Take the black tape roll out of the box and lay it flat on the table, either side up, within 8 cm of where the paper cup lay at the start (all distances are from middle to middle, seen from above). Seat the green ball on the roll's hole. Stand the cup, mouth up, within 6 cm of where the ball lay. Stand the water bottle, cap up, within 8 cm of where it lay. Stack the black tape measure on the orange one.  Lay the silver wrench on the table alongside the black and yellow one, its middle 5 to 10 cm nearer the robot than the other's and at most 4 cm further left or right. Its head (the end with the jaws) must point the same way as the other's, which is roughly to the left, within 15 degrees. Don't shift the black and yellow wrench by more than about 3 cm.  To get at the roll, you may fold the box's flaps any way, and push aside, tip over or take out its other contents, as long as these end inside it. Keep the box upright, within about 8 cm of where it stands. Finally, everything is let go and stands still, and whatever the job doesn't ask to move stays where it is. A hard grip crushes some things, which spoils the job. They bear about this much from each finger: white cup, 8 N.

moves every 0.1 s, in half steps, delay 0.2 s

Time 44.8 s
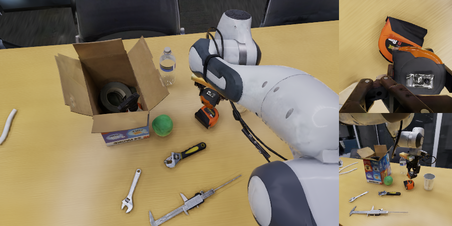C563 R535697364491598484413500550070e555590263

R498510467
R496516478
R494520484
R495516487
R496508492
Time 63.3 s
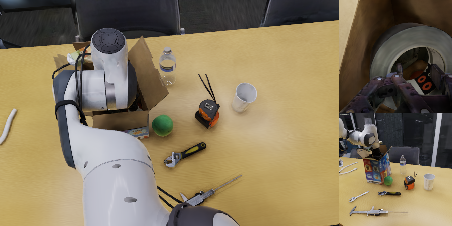C563 R446679365479594526582502558047e501597238

R498504511503500499516
R499504512503500499516
R499504512503500499516
R499502512503500499516
R498500511503500499516
R498498511503500499516
R497498508503500499516
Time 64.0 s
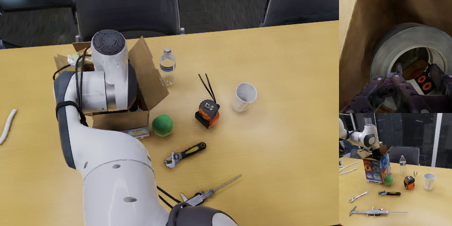C563 R447680365480594526582502558047e501598238

R497498505500500500516
R498500503500500500516
R499500502500502500516
R500500500500502500516
R499500497498502499516
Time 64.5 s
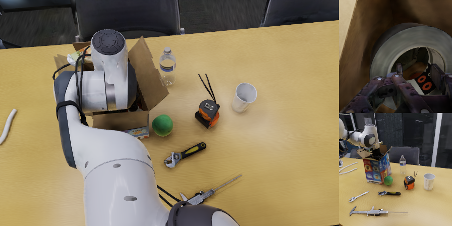C563 R446680367479594527582501558047e501598239

R499500497500502500516
R506452492502492494516
R512406486505484489516
R517362478506480487516
R524336465503480488516
R530328455500482490516
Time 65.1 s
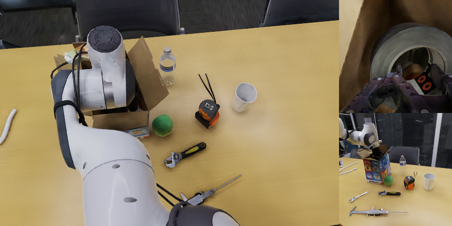C563 R447675368482594530580496560047e502597238

R538332448497482491516
R544342446497484491516
R546350447497484491516
R565366447495476489516
R583378450495468489516
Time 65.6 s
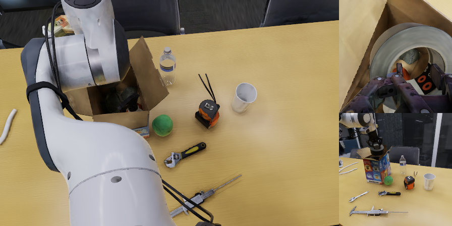C563 R451639366485593534572487568047e506583233

R598414455493464488516
R606444461492460490516
R602472461492462490516
R599488461492460490516
R597492460491458492516
